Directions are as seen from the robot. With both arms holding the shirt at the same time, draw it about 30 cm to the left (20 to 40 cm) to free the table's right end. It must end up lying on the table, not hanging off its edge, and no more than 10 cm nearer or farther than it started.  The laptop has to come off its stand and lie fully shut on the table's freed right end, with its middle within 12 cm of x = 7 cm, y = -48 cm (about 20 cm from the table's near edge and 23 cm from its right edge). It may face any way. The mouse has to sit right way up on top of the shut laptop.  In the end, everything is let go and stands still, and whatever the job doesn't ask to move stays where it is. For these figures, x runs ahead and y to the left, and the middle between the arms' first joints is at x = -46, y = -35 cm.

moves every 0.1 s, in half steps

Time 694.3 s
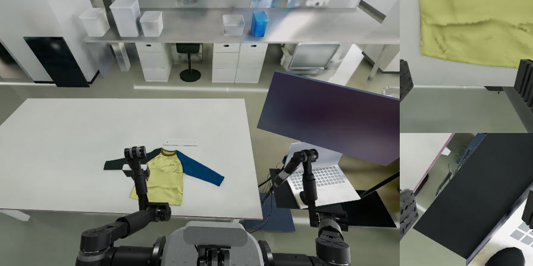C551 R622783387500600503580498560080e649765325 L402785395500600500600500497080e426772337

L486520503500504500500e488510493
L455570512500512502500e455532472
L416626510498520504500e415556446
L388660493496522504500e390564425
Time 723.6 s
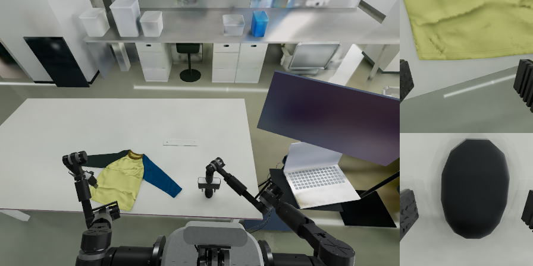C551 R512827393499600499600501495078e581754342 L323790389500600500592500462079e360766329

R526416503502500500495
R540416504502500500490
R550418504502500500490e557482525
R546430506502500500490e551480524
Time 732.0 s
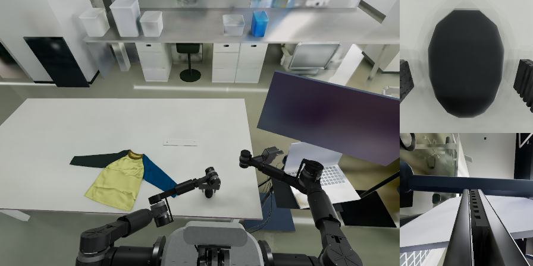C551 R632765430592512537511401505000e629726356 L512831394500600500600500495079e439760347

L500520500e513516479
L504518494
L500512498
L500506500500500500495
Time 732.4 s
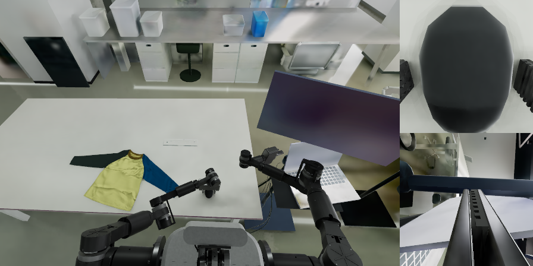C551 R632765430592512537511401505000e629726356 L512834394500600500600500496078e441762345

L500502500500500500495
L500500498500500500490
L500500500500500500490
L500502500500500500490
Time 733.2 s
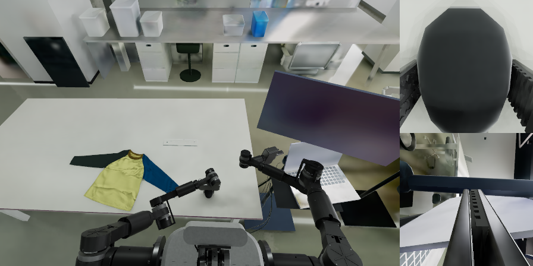C551 R632765430592512537511401505000e629726356 L512835394500600500600500495059e441762345

L500500500500500500495
L500486500500500500495
L500470500500500500505
L484454501
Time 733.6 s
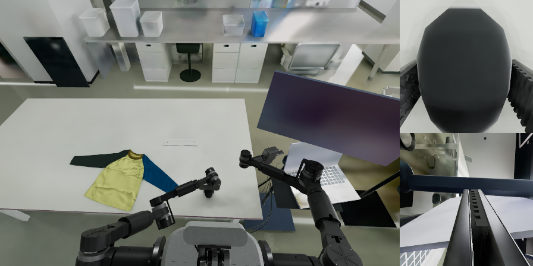C551 R632765430592512537511401505000e629726356 L511831393500600500600500495059e439762345

L466444504
L444440507
L430436507e446516507
L426436507e444514507
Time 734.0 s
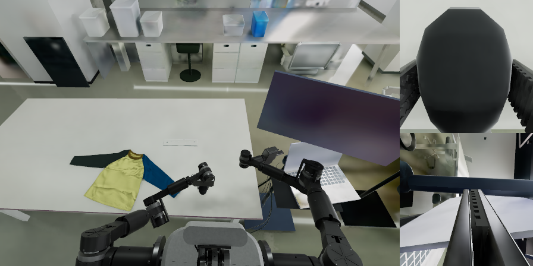C551 R632765430592512537511401505000e629726356 L501818394500600500600500495059e432764347

L428436505
L424436508
L424436510
L426434507
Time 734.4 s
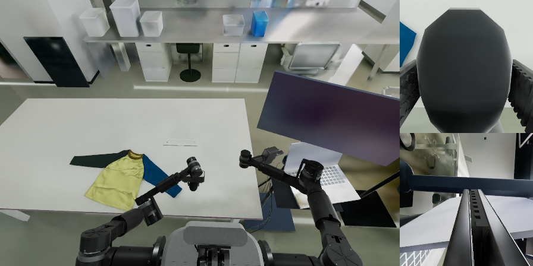C551 R632765430592512537511401505000e629726356 L486805394500600499600500495059e420765349

L426434507
L434442507
L444450507
L470472505
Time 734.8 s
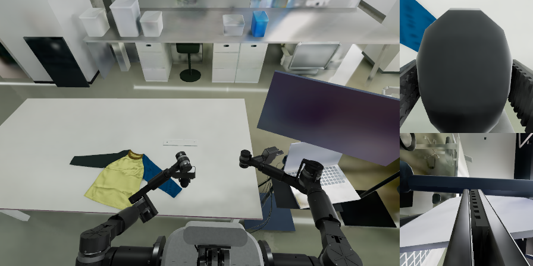C551 R632765430592512537511401505000e629726356 L471792395500600500600500496059e412763352

L492492504
hold
hold
R512502501
R522502503
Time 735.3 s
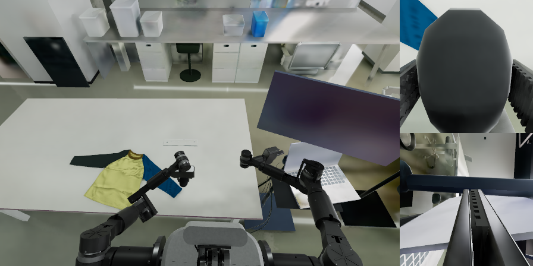C551 R633765430592511537510401505000e630725356 L470791395500600500600500496059e411763352

R520500503
R522500503
R526498503
R530498501
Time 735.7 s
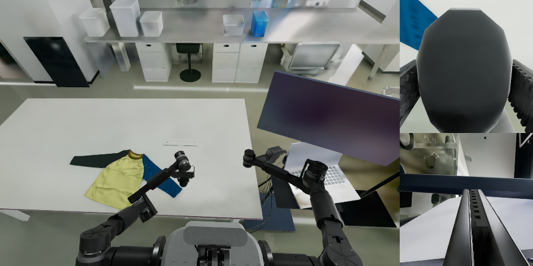C551 R637765431592511536511401505000e633725355 L470791395500600500600500496059e411762352

R530500503
R518500501
R514498491
R519494485498502502500
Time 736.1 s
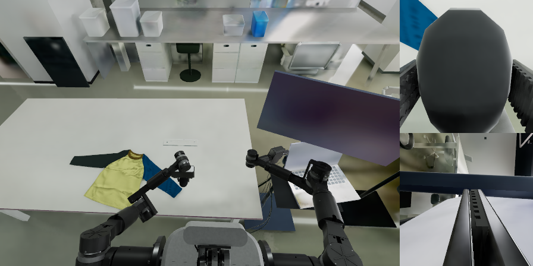C551 R642765430592512536511401505000e637724354 L470791395500600500600500496059e411762352

R523494485498502504500
R515492481498500506500
R507492476498500506500
R507492474498500506500
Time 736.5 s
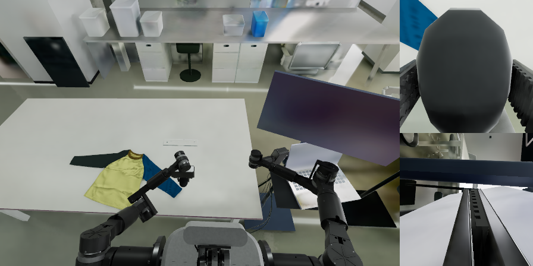C551 R644763426592517536515401507000e643722353 L470791395500600500600500496059e411762352

R507492474498500506500
R505494486
R505496486498500504500
R505496476496500508500
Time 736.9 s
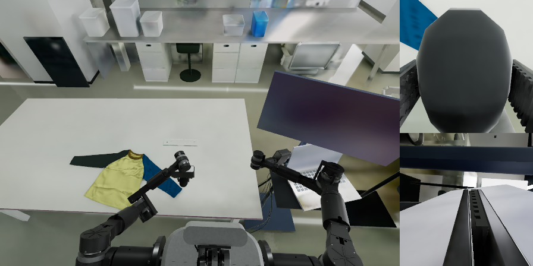C551 R645762422591520536518402508000e647721351 L470791395500600500600500496059e411762352

R507496474498500508500
R509496474498500506500
R509496472496500506500
R507496478498500506500
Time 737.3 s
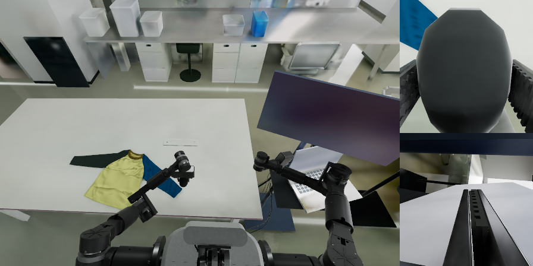C551 R646762416590526536524404511000e653719349 L470791395500600500600500496059e411762352

R507498478498500508500
R509502474496502510500
R511502473495502512500
R511502473495500512500
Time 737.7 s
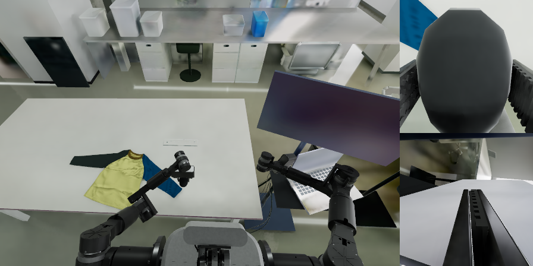C551 R647762411588534535531406513000e657718346 L470791395500600500600500496059e411762352

R511500477496500510500
R511502477495500514500
R513506475493500518500
R517506475493502518500
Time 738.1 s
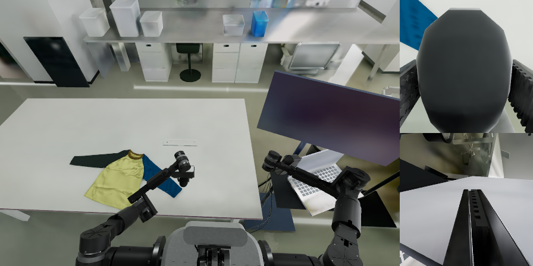C551 R648762406582547534543411517000e664717342 L470791395500600500600500496059e411762352

R513504481497502514500
R513508479497500512500
R515512475495500514500
R500500500500500500505
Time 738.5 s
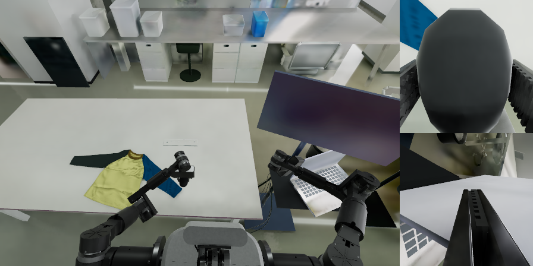C551 R650762402578554533550416519000e669716339 L470791395500600500600500496059e411762352

R500500500500500500505
R494508496496498506505
R502502498500500502505
R502500498500500500505
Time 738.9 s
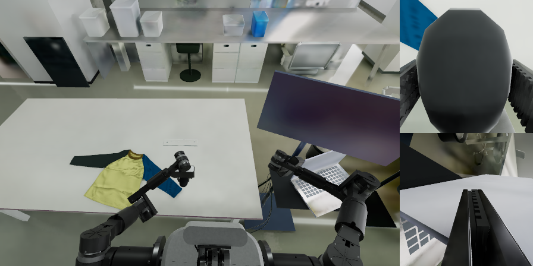C551 R649763402577555533551417521000e669716338 L470791395500600500600500496059e411762352

R502500498500500500505
R502500500500500500505
R500502500500502500505
R500490500
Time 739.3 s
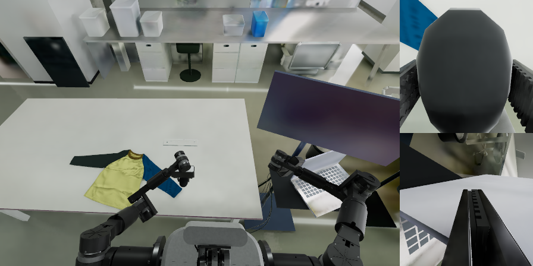C551 R649763402577555532551417521000e669716338 L470791395500600500600500496059e411762352

R500478502
R500472504
R500472504
R500484504500502508500
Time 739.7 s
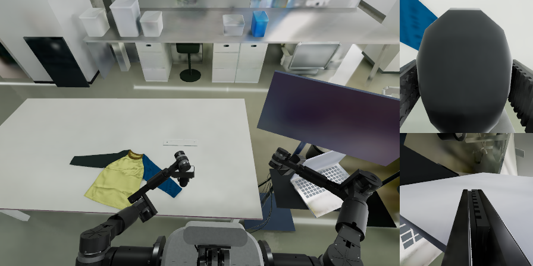C551 R650759402577556531552417521000e669714339 L470791395500600500600500496059e411762352

R500498504501506518500
R504504504499510526500e519486487
R504506504500510532500e523484483
R506502504500512534500
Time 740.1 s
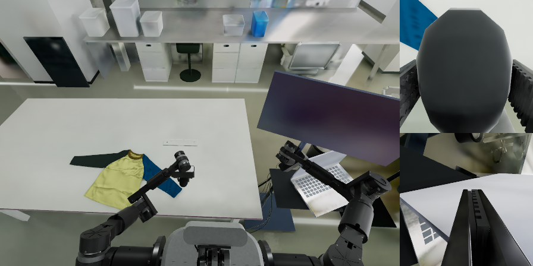C551 R648759403564572528570431518000e673711336 L470791395500600500600500496059e411762352

R508504502500512534500
R510506504500514532500
R500500500500500500505
R500500500500500500505
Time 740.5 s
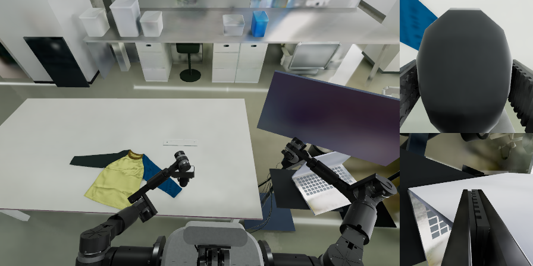C551 R649759403559577526575436516000e675711334 L470791395500600500600500496059e411762352

R482518501497502520505
R508502500500504506505
R502500498500500500505
hold
R500490502
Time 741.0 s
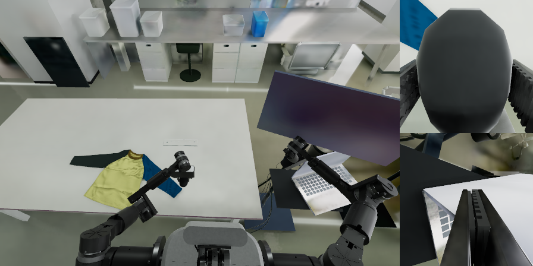C551 R648760404555580525579441516001e675711334 L470791395500600500600500496059e411762352

R500478504
R500472504
R500470502
R502490502498504510500
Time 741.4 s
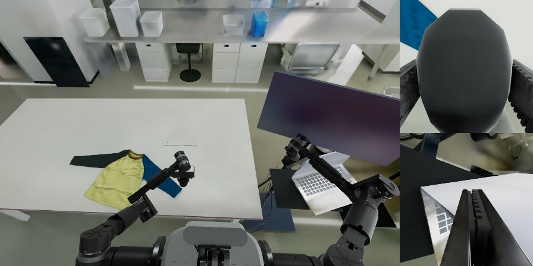C551 R648756403555580524579441516001e675710334 L470791395500600500600500496059e411762352

R504508504499508518500
R508518502499512526500
R510522502500514532500
R514524501500514532500
